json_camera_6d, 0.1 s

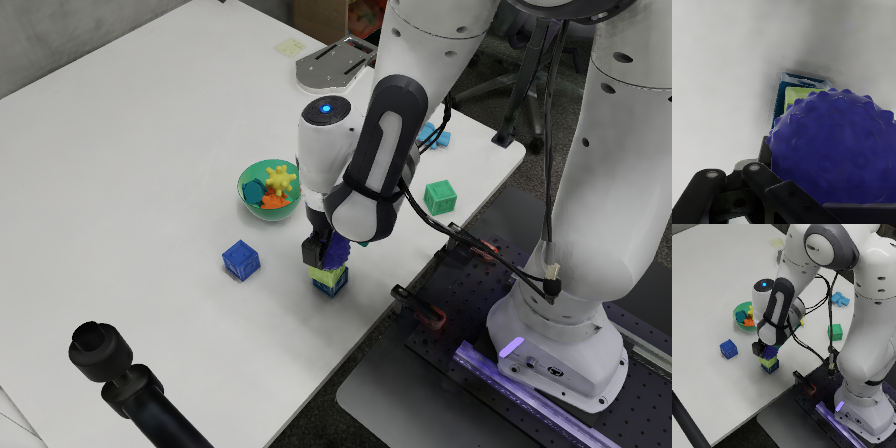R -14 51 990, 0 61 79, -46 71 -54, 76. Camera 955, 0 -61 -79
{"arm": {"position": [-0.014, 0.051, 0.990], "rotation": [0.888, 0.363, -0.282, -0.459, 0.707, -0.538], "gripper": 0.076}}

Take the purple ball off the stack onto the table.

{"arm": {"position": [-0.012, 0.051, 0.988], "rotation": [0.892, 0.354, -0.280, -0.452, 0.709, -0.541], "gripper": 0.036}}
